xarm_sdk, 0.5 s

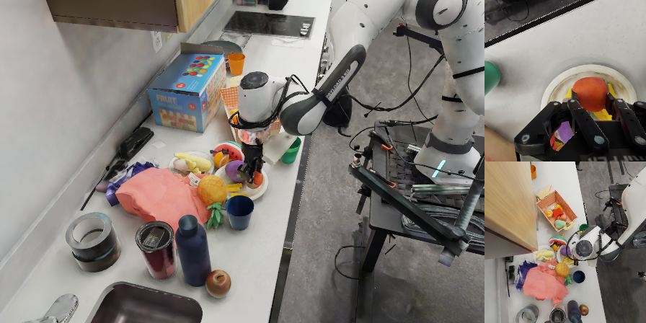R 569 307 57, -1 -2 -100, 30 95 -2, 41. Camera 378 1057 850, 21 -70 -68, -96 -29 -1
arm.set_servo_cartesian([569.3, 307.2, 57.4, -178.7, -0.2, 162.4])
arm.set_gripper_position(392)

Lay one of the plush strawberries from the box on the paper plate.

arm.set_servo_cartesian([572.4, 309.2, 29.5, -179.9, -0.2, 162.8])
arm.set_gripper_position(0)
